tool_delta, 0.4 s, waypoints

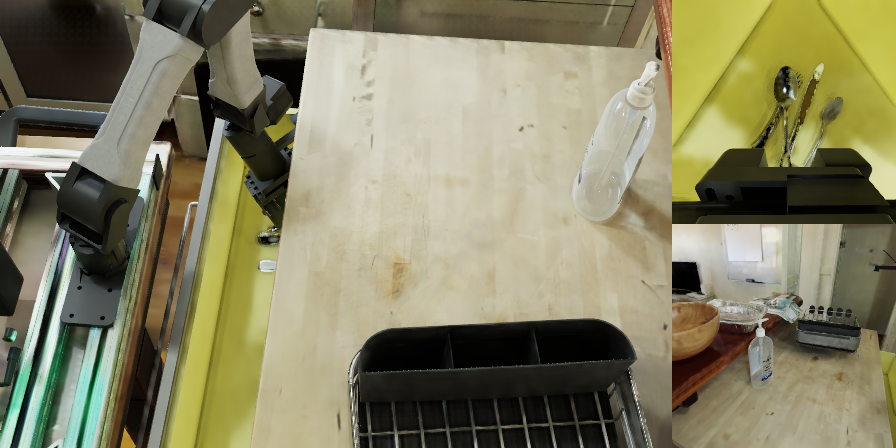R -101 1186 775, 45 87 -21, 37 -40 -84, 16. Camera 1001, 0 84 54, 100 0 0

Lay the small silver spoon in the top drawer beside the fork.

R497457492509490543484
